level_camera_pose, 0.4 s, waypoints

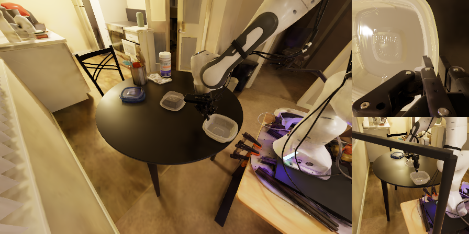R 190 489 511, 26 95 -20, -74 32 59, 13. Camera 555, 1 69 72, 100 -2 0
R548622378526595480426532559013

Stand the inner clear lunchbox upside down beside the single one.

R548603378526594480427533559000
